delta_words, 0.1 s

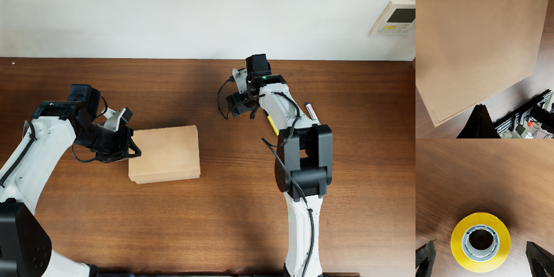R 119 804 508, -17 91 38, 91 0 41, 83. L -179 684 279, 56 83 3, 82 -56 6, 0. Camera 835, 1 90 43, 100 -1 0

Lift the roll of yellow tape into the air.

R left 1 away 4 tipaway 1 open 1 L right 11 up 30 away 10 tipaway 1 ccw 2 tipright 4
